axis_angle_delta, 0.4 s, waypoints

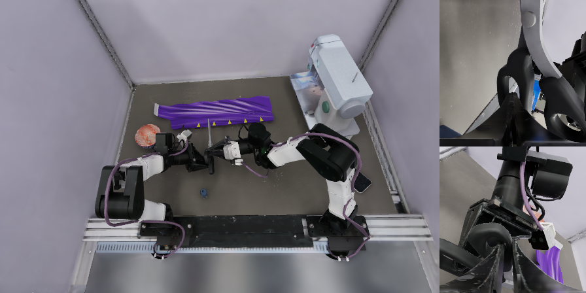R 230 139 168, -22 97 3, 75 15 64, 11. L 218 142 99, 25 -87 -42, 13 -40 91, 0. Camera -179 17 932, 49 9 -87, 2 -100 -10

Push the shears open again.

right position: 0.1 0.0 0.2; rotation: 0.70 -0.55 -0.45 0.5; gripper: 0.0
left position: 1.4 0.2 -1.9; rotation: 0.43 -0.83 0.36 3.3
